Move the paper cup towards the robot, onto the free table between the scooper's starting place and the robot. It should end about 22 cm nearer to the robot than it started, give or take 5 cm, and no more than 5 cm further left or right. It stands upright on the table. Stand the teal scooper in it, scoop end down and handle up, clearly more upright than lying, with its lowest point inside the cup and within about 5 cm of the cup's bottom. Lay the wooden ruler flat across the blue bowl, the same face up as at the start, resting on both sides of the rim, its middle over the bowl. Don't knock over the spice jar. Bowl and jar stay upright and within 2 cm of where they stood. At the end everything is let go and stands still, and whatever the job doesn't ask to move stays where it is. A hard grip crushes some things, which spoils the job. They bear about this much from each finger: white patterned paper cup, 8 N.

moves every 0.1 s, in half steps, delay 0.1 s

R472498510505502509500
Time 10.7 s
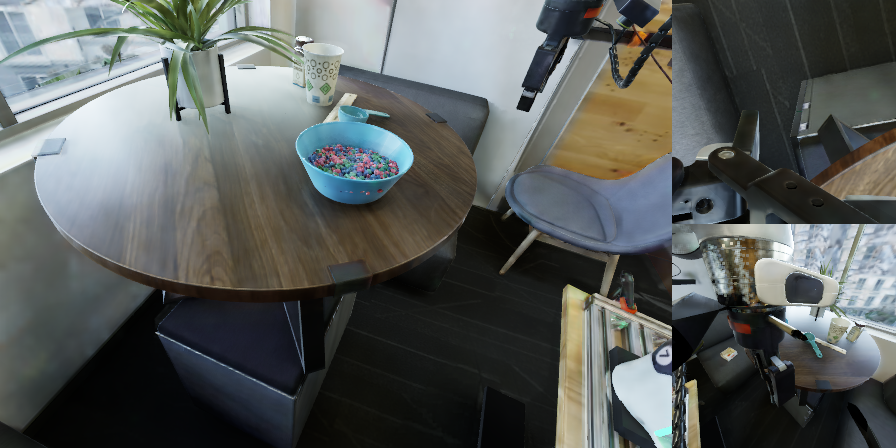C542 R590552398510599507442512420088e663477303

R442496520509502514500
R418496528513504520500
R430498519509504516500
R423496521510506519500
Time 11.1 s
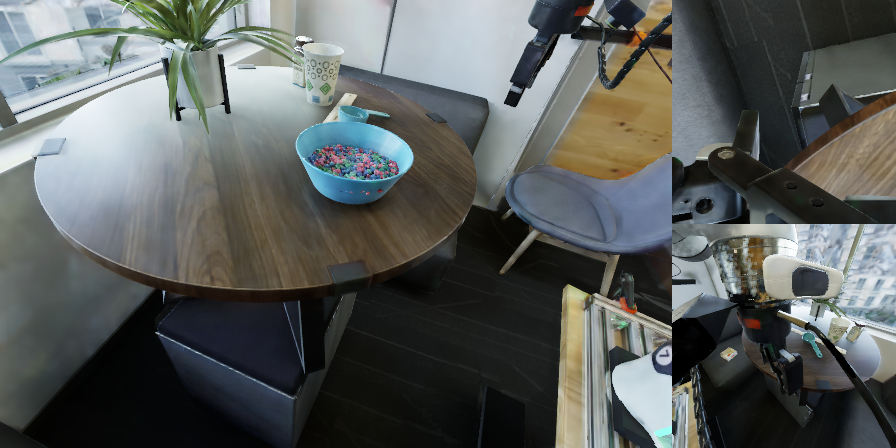C542 R582552401503599513441512420088e661477304

R415494524511506522500
R404490531514506525500
R425492522510506519500
R422492523508506518500
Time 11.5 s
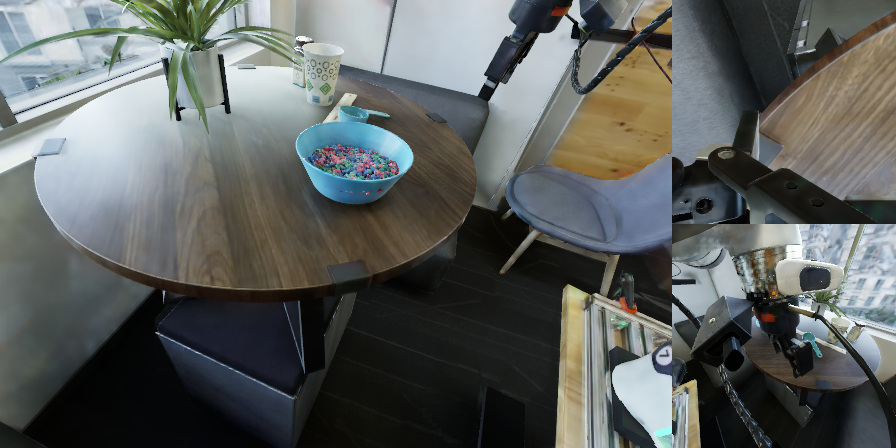C542 R571552405493598520439512422088e659477306

R416490527509506521500
R403488533512506524500
R424492524508506518500
R421492525510506519500
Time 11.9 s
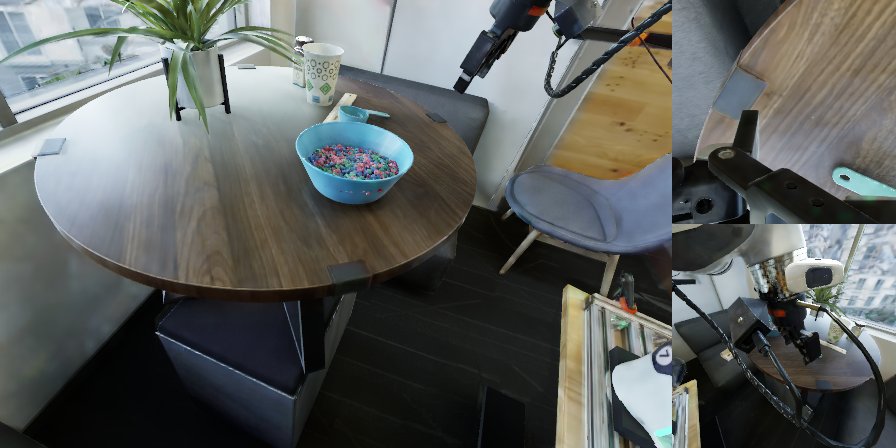C542 R560551409484595526436510423088e656477308

R414490528511506522500
R403488533512506524500
R424492524508506518500
R421492525508506518500
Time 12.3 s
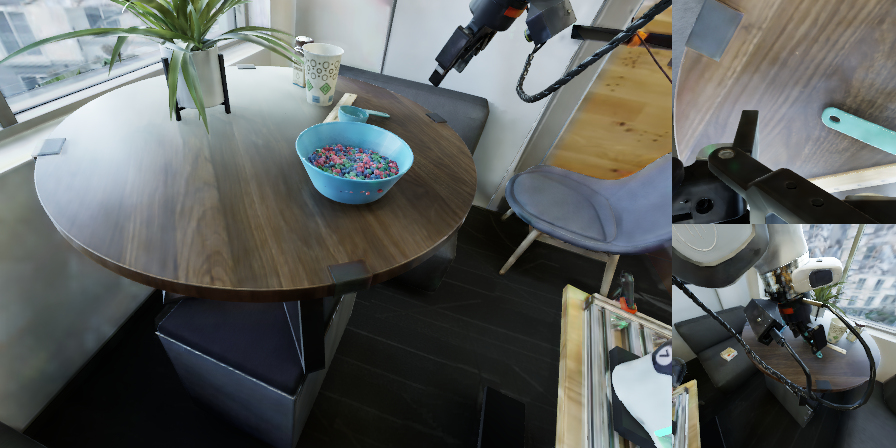C542 R549550413475591533434509425088e652477311

R414490528509506521500
R401488534512506524500
R421492525508504518500
R420494528510504519500
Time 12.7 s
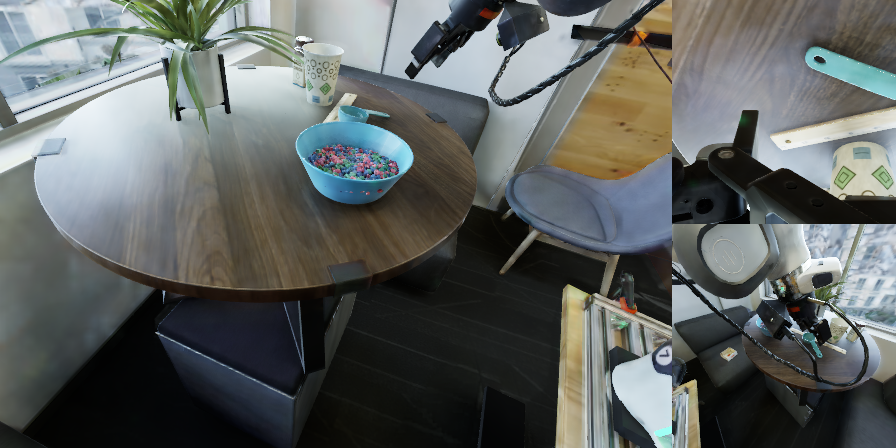C542 R538549417467586538432506427088e647478314

R415492531511506522500
R409488533513506522500
R424492528510504517500
R431494527509504514500
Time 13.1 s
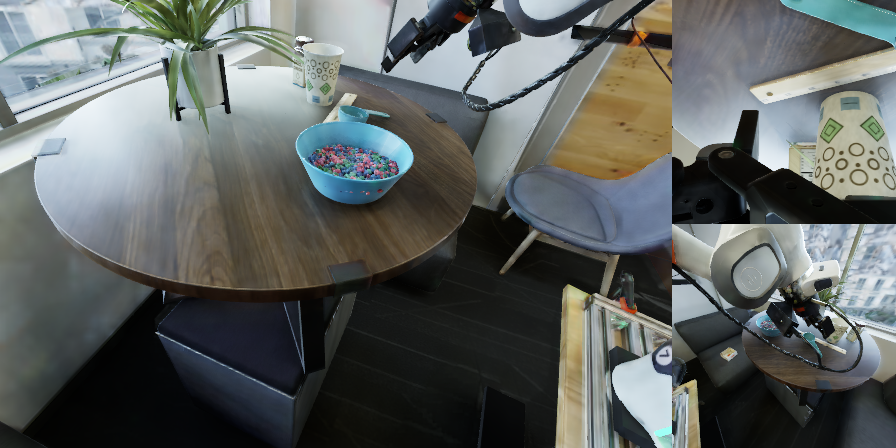C542 R527548420459580544430503428088e642479317

R440492526507504514500
R445490525508504512500
R451490521506504511500
R456492519507504509500
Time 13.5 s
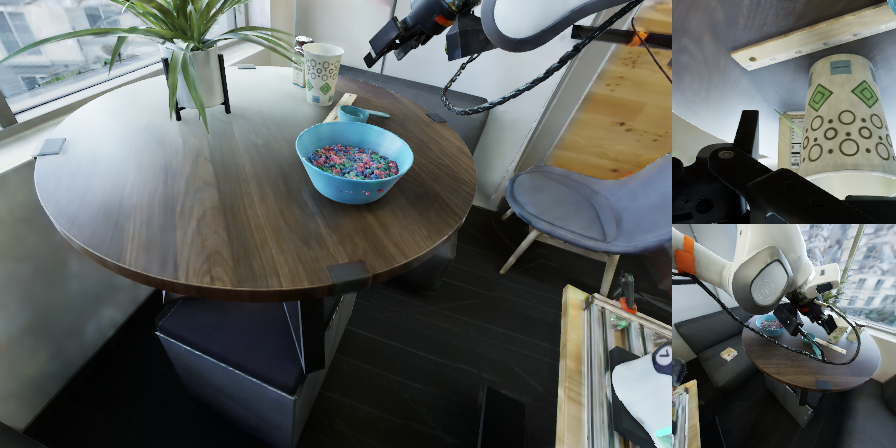C542 R520547423454575547429501429088e638480320

R462494515505502509500
R465494512504502506500
R468494511504502506500
R470492512504502506500
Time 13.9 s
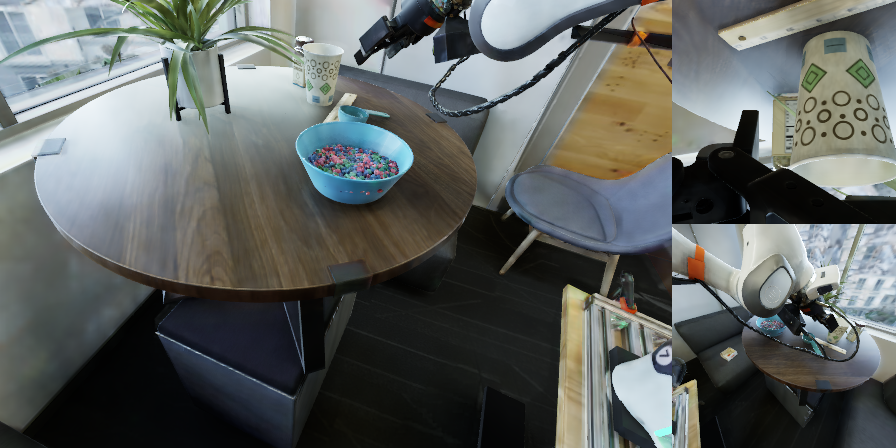C542 R516547425452573549429501430088e635481322

R470494512504502506500
R477494510
R482496508
R487496506
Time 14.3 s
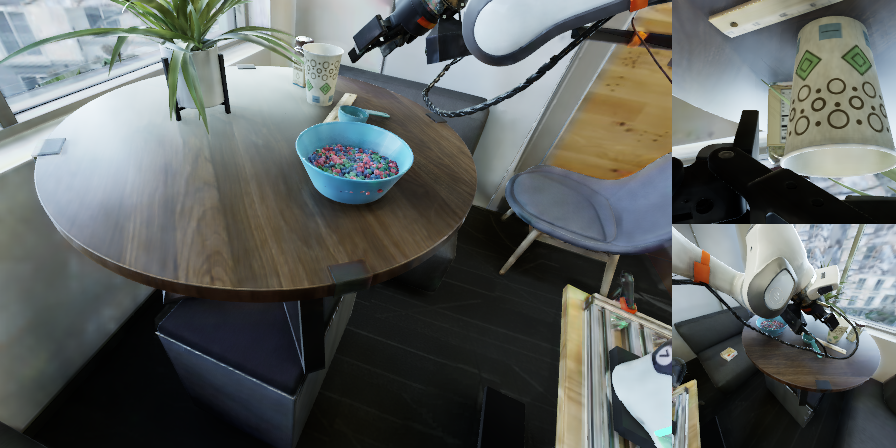C542 R514547425451571550429500430088e634481323

R488496504
R490494504
R490494504
R491496505
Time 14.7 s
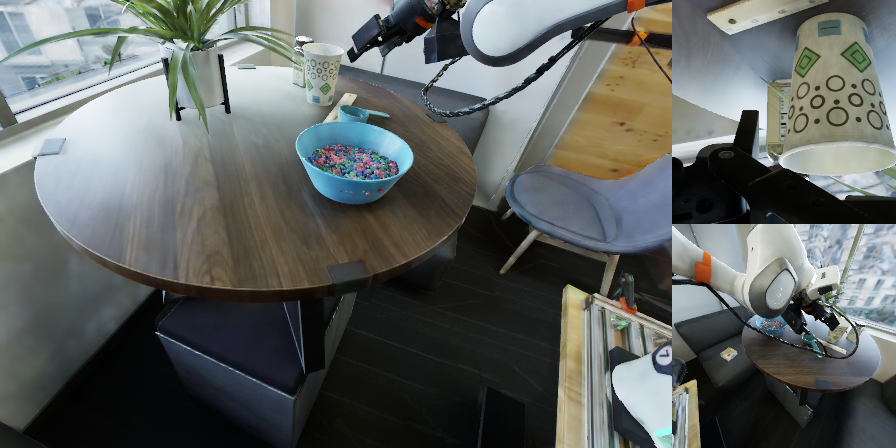C542 R513547426451571550428500430088e633481323

R494500504
R497500501
hold
hold
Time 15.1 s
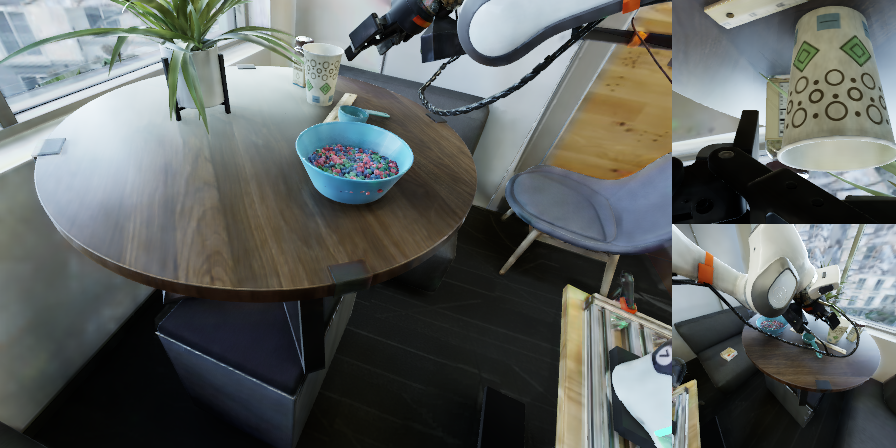C542 R512546426451571551428500430088e632482324

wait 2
R483520515
R465538529
R465538529
R452548539
R445552547
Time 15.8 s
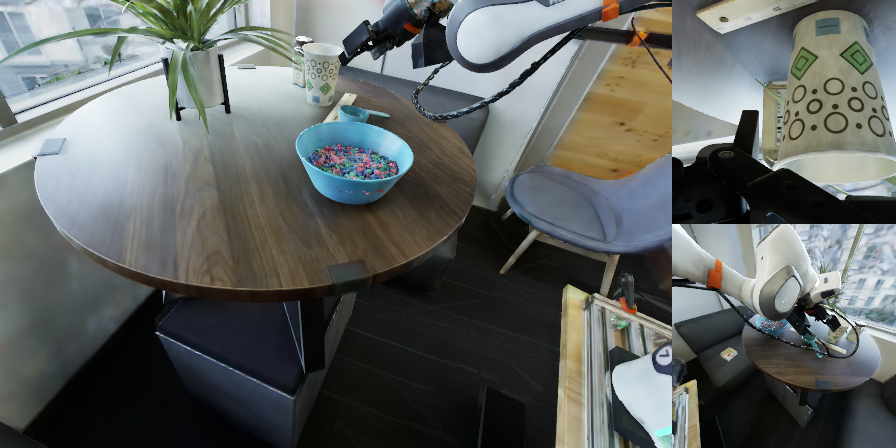C542 R509551429451571550428500430088e628484327

R457538539
R453536544
R450534549
R449528553
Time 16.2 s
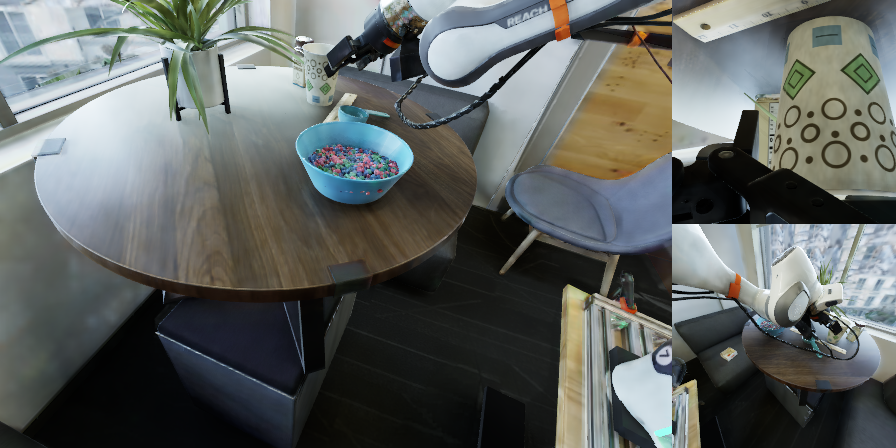C542 R502558433451571551429501430088e621489332

R450524555
R453516552
R460510547
R472504532
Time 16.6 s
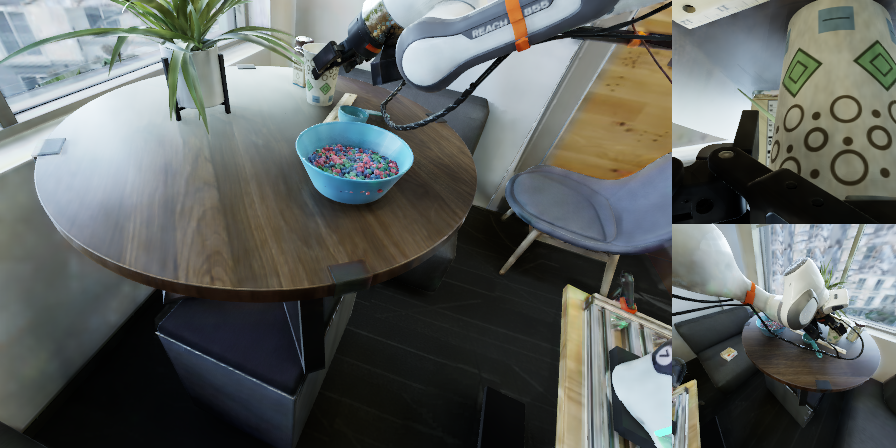C542 R496561440451570552428501431088e615493336

R484502519
R494502510496498499495
R498502506496498499495
R501500503497498497495
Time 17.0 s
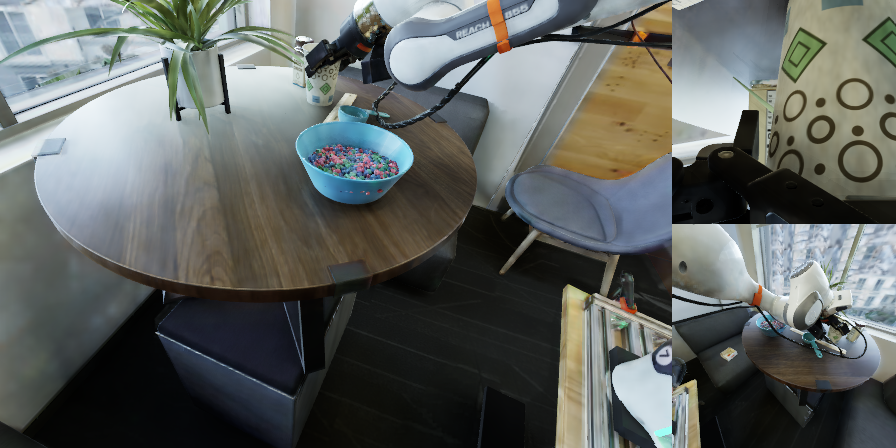C542 R493561442450570551428500431084e612496339

hold
hold
hold
hold
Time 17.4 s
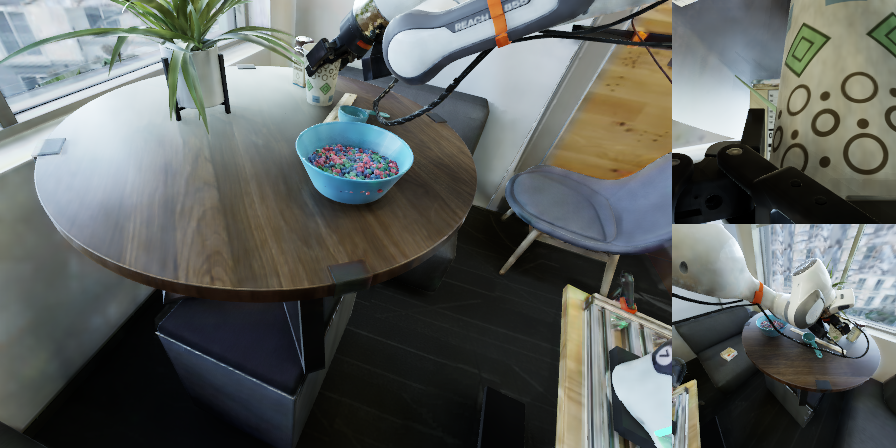C542 R493561443451571551428500430083e612496339

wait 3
R503476499
R503452497
R507418494
R511392489
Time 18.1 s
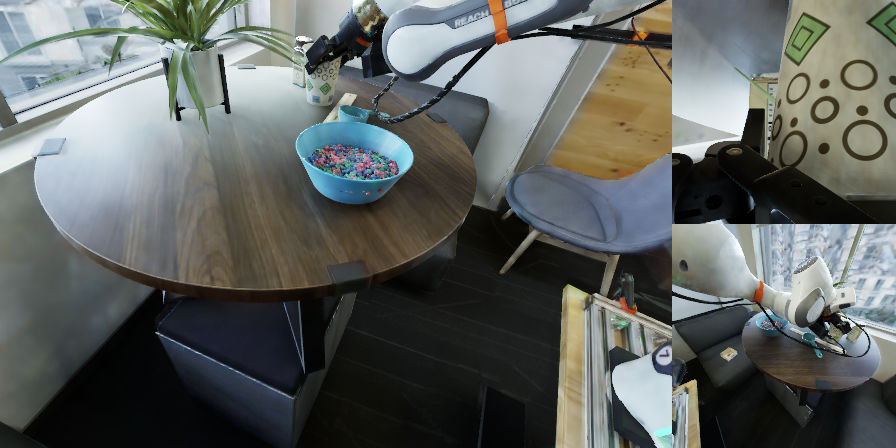C542 R493557443451571551428500430083e613496339

R513412488
R516442487
R513476490
R509496493
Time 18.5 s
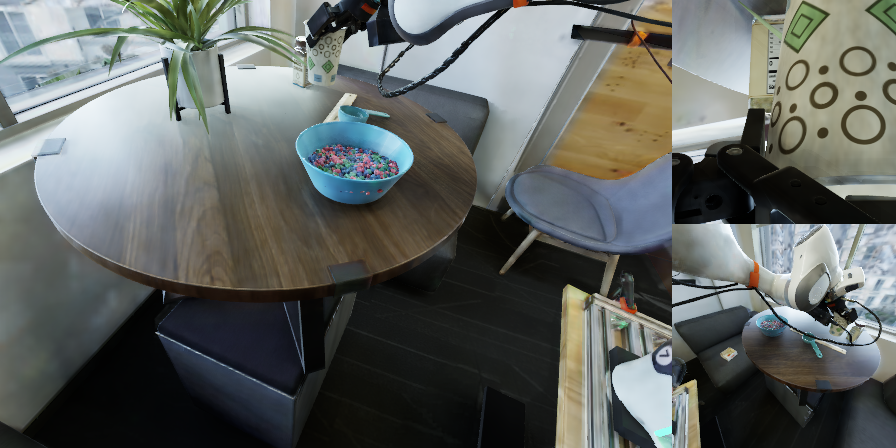C542 R493546442451571551428500430083e615494337

R509502495
R509500495
R509500495
R507500494
R507500494
R507498494
